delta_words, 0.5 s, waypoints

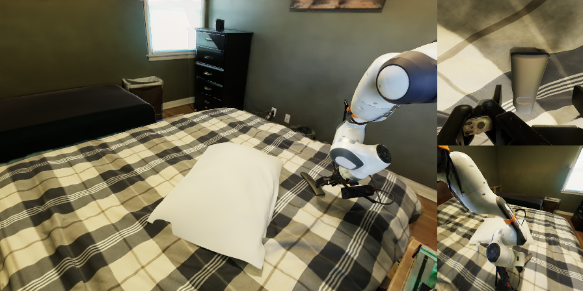R 536 654 775, -12 86 50, -98 -2 -20, 80. Camera 758, 3 51 86, 100 -6 0

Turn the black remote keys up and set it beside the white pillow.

R right 1 down 61 away 24 tipaway 1 ccw 1 tipright 1 open 1
